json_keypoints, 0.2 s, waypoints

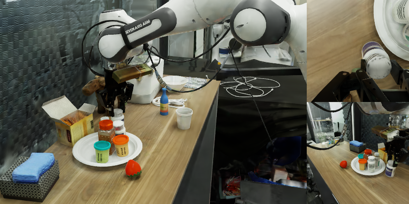R 656 -236 80, 0 0 -100, 56 83 0, 39. Camera 286 742 569, 22 -89 -40, -97 -24 0
{"arm": {"points": [656.1, -235.3, 200.4, 639.3, -260.1, 80.5, 672.2, -211.2, 80.3]}}

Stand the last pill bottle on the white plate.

{"arm": {"points": [654.3, -235.2, 211.0, 648.3, -243.8, 91.0, 659.5, -227.3, 91.0]}}
